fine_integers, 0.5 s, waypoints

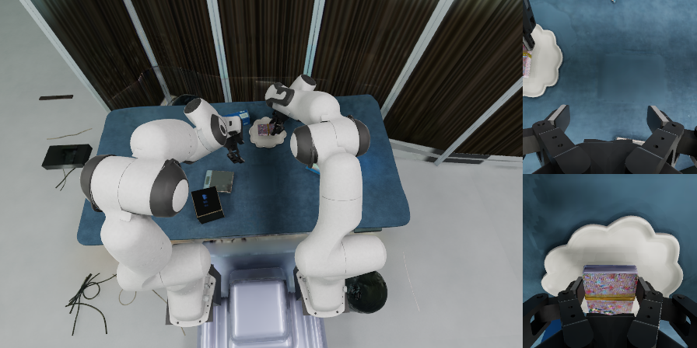R 682 -115 37, -1 42 -91, -100 -1 1, 55. L 480 31 155, -1 -42 -91, -100 0 1, 85. Camera -165 -25 1181, 46 -2 -89, -6 -100 -1
68228,-11533,3683,-19956,19782,4462,5501,47968,3131,15522,19748,-19770,4316,8499

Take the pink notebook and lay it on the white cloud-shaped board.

68230,-11384,2175,-19927,19747,4384,1504,47963,3134,15513,19750,-19768,4313,8500
